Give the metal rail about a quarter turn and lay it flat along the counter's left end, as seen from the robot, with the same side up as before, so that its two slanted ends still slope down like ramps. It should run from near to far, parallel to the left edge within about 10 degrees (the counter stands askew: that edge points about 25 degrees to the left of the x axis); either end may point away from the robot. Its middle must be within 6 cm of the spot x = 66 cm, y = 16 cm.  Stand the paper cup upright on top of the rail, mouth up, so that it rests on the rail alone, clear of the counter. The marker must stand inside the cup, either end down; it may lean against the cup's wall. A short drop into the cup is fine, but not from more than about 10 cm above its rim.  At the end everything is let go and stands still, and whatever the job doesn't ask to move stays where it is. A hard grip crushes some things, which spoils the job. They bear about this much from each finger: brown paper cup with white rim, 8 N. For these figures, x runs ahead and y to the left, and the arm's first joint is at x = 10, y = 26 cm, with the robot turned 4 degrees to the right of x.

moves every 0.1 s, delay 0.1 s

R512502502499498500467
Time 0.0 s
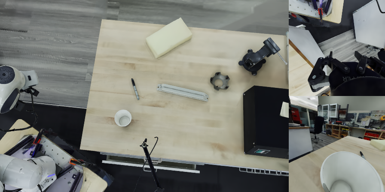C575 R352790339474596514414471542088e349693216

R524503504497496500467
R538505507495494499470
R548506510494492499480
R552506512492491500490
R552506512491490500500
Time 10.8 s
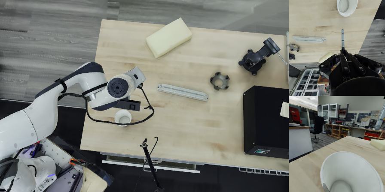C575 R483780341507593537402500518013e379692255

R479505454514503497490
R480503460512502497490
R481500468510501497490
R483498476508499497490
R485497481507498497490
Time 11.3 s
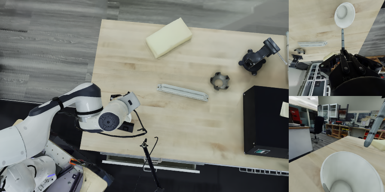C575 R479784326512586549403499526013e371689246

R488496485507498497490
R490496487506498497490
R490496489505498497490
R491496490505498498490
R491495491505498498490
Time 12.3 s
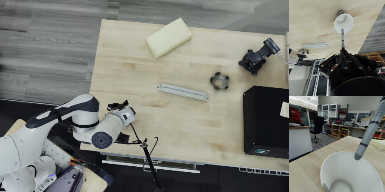C575 R477786318516582556405499530013e366688240

R494493501502496498490
R494493501502496498490
R494494501502497499490
R494495501
R495497501
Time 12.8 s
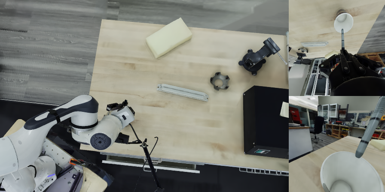C575 R476785318517580557404501528013e365688240

R497499501
hold
hold
hold
hold
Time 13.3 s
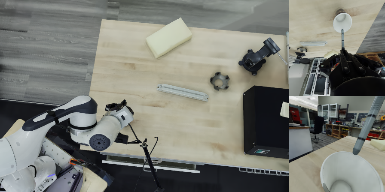C575 R475784318516580558404500527013e364688239

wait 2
R501512499
R500524497
R499538494498500500490
R500547492
R502539494497501499490
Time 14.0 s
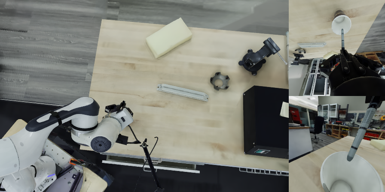C575 R474790317514580559403498526013e366688240

R503536494497501499490
R504531495497501498490
R504528495497501498490
R503526494497502498490
R504519495497502498490
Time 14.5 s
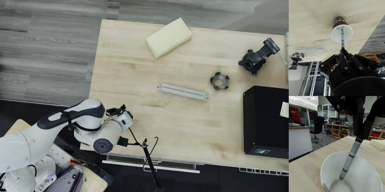C575 R473801316513581558403498525013e370689244

R504516495498501498490
R504514496498501498490
R504514495498501498490
R503514495498502498490
R503515495497502498490
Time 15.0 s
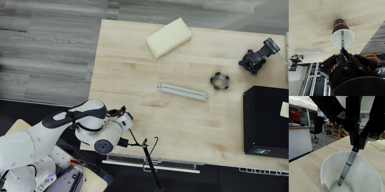C575 R473806315513581558403498525013e373689246

R503515495497501498490
R503513495497501498490
R504510496498501498523
R504507496498502498523
R504505496498502498522
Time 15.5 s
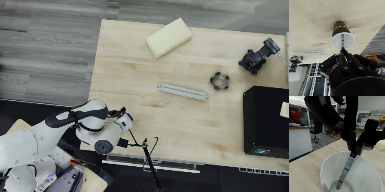C575 R472809315513581557403498525017e374690247

R504505496498501498513
R504505496498501498500
R503504497
R502503498
R500502499
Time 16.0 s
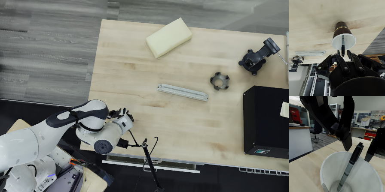C575 R473810314515581556404500526035e374690247

hold
hold
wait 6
R499487497499503501500
R498475493498506501500
R508461495497513502535
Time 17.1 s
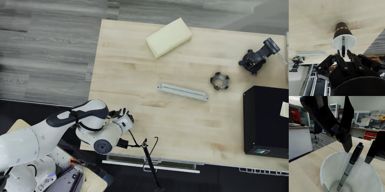C575 R474810314516582555404500527035e374690247

R517451498496519502535
R527459506497521502532
R535471513498521502523
R541485517498521502513
R534496513498515502500
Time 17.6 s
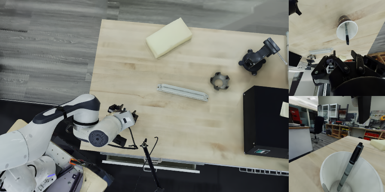C575 R482796315526583548412501547068e370689244

R538501515497515503500
R543501516497516503500
R549498519497519503500
R539499516498514502500
R541500518498515502500
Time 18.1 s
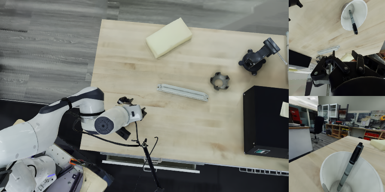C575 R494794320533585541422500563070e377691251

R544499518499516502500
R549497521498518502500
R540499517499514501500
R541500517498515502500
R544499517498516502500
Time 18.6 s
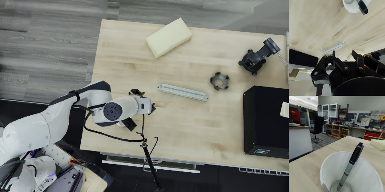C575 R506792326539585534434500575070e384694258

R549497520498519502500
R538499516498514502500
R540502517498515503500
R543503517498517503500
R546503517497519503500
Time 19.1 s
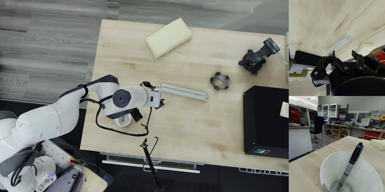C575 R519791332544586528448499586070e392699266

R549508519497521502500
R551513520497523501500
R546515517497521501500
R545521516497522499500
R545525515497523499500
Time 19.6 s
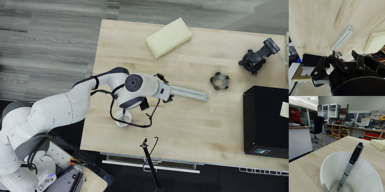C575 R533793339547586517470497595070e400709278

R540524512497520498500
R538529511497521497500
R536534510497522497500
R532533508497521497500
R530535507496520496500
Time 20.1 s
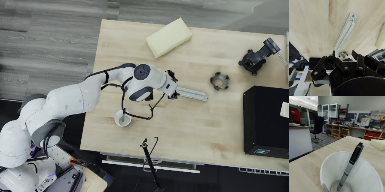C575 R544803343551586506493497600070e406723289

R527534505496518495500
R524531503496517495500
R521527502497515496500
R517520500497512497500
R515515499497510497500
